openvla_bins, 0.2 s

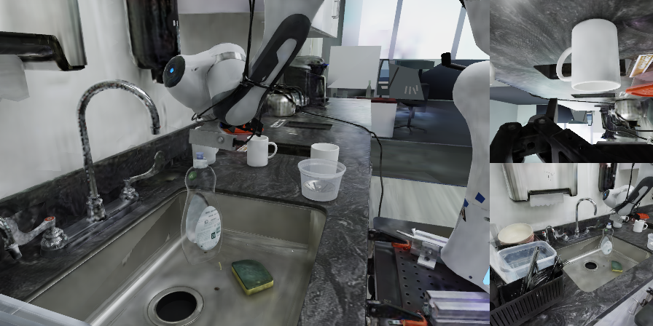R 6 -92 939, 45 28 85, -84 -18 51, 83. Camera 487, 0 -94 -33

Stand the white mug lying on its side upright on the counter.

128 128 128 128 128 128 255
